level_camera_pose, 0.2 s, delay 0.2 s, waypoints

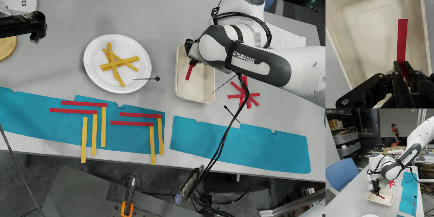R 373 786 535, 0 100 4, -95 -1 30, 11. Camera 865, 29 88 38, 95 -31 0
R593696384500600504405499530011

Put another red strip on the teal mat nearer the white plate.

R579692371500600500400500503000
